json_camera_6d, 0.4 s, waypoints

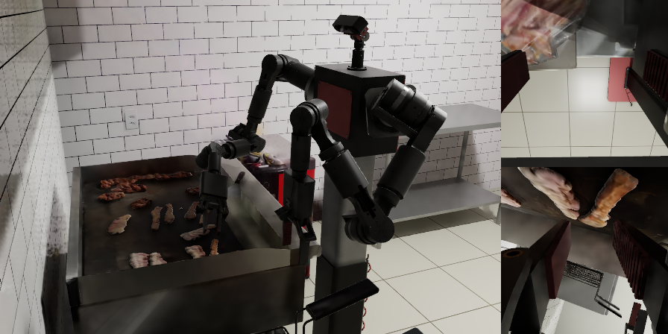R -125 199 1504, 2 74 -67, 94 22 27, 35. L 113 224 1198, -2 94 34, -35 -33 88, 86. Camera 756, 0 -94 -34
{"right": {"position": [-0.125, 0.199, 1.504], "rotation": [-0.342, 0.634, 0.693, 0.939, 0.215, 0.267], "gripper": 0.035}, "left": {"position": [0.113, 0.224, 1.198], "rotation": [-0.936, 0.104, -0.337, -0.353, -0.327, 0.877], "gripper": 0.086}}

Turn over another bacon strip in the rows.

{"right": {"position": [-0.143, 0.190, 1.491], "rotation": [-0.900, 0.332, 0.282, 0.426, 0.535, 0.730], "gripper": 0.047}, "left": {"position": [0.114, 0.225, 1.200], "rotation": [-0.935, 0.104, -0.339, -0.354, -0.330, 0.875], "gripper": 0.086}}
